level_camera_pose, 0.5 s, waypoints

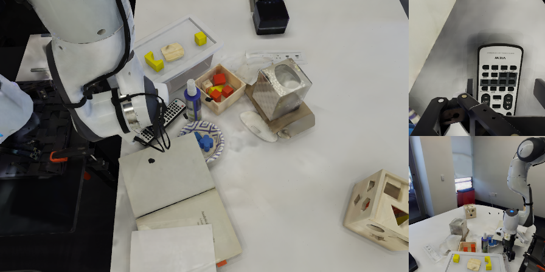R -189 758 398, -1 100 0, -78 -1 63, 73. Camera 783, -1 90 44, 100 1 0
R453690350499600500422499563073

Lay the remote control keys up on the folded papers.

R453691350499600501423499563073
